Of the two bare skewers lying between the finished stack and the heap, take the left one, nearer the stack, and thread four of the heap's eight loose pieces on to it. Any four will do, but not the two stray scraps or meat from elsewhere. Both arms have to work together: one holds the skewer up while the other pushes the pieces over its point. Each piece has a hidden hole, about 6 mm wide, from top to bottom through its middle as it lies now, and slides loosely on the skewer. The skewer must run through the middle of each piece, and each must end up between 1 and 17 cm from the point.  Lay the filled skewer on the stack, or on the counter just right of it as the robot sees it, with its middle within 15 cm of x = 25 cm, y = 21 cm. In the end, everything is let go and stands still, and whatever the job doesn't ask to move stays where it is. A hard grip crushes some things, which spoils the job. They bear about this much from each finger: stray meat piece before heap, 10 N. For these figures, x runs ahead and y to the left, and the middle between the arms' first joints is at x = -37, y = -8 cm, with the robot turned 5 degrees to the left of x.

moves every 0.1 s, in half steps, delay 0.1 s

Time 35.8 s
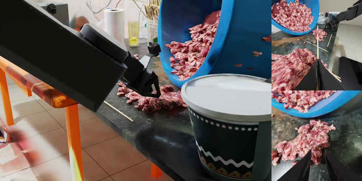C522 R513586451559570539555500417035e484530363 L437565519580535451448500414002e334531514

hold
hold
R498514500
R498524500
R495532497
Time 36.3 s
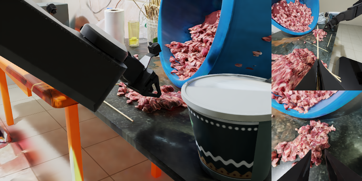C522 R513586451560569540555500417035e484530363 L437565519580535451448500414002e334531514

R492534491
R495530493
R497522496
R497522496
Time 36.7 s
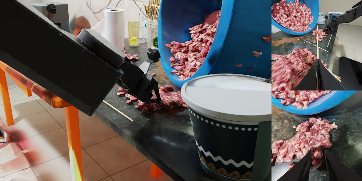C522 R513590451560570539556499417035e482532364 L437565519580535451448500414002e334531514

R495522495
R495522495
R495518497
R495512497
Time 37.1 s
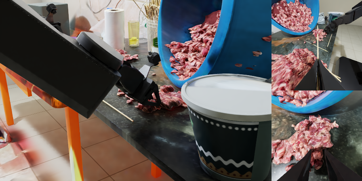C522 R513592451560569539555499417035e482533364 L437565519580535451448500414002e334531514

R493510495
R493508495
R493508497
R493508497
R495506497
R496504499
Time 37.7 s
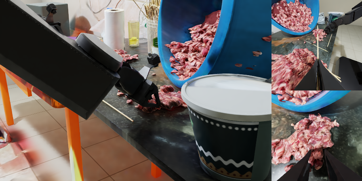C522 R513593451560570539555499417035e481534364 L437565519580535451448500414002e334531514

hold
hold
R500500500500500500474
R500500500500500500474
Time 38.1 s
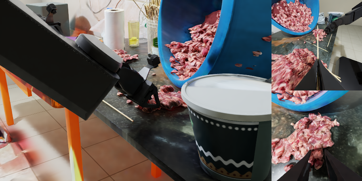C522 R513594451560570539555499417030e481534364 L437565519580535451448500414002e334531514

R500500500500500500485
R500500500500500500493
R500500500500500500493
R500500500500500500493
R500492500
R500482500
R497458507505496507490
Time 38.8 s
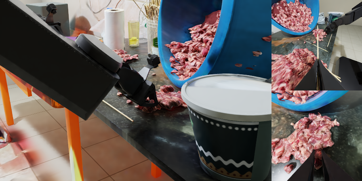C522 R512594450560570539555499417017e481533364 L437565519580535451448500414002e334531514

R496436513512494512490
R504416520523492516490
R509414519528492519490
R502426520526494522490
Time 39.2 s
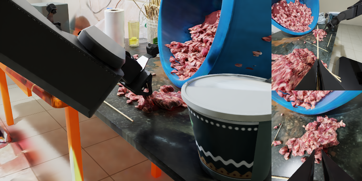C522 R508585455548573549559515420017e483531361 L437565519580535451448500414002e334531514

R495430527526492522490
R488434537529490523490
R490440532527492524490
R489448530525494524490
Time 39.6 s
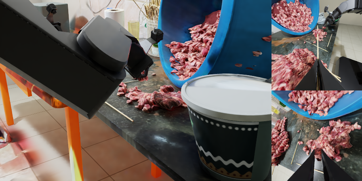C522 R504573462530569565559540430017e484531357 L437565519580535451448500414002e334531514

R482454536525494524490
R477464541525492526490
R468472546525490528490
R468476548525492528490
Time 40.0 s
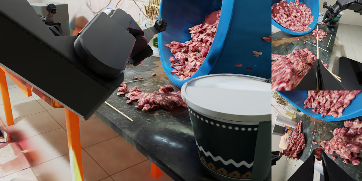C522 R500563470514560579554562443017e482532357 L437565519580535451448500414002e334531514

R472478548523492526490
R472482548523492526490
R470482550523492528490
R466490549523492528490
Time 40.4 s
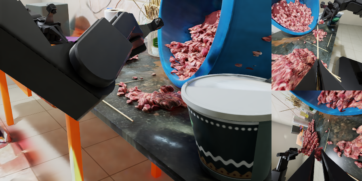C522 R492557480497545589544581461017e479537362 L437565519580535451448500414002e334531514

R466494549523492528490
R465500545521494529490
R472502538516494523490
R479504528513496518490
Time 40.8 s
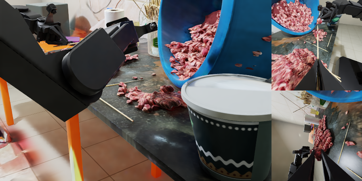C522 R484554490484527595530593479017e474542368 L437565519580535451448500414002e334531514

R485506521511498514490
R483510517509496515490
R484512513506496511490
R488510510503500506490
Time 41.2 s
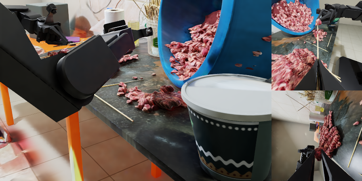C522 R480554494479517596521597487017e470545372 L437565519580535451448500414002e334531514

R489506508
R487504508
R486504511
R484504511
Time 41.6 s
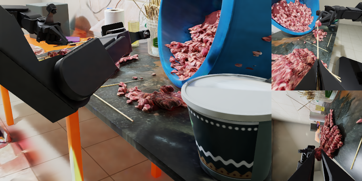C522 R478555495479516597520597489017e469546374 L437565519580535451448500414002e334531514

R487506508
R492506503
R496506501
R498506500
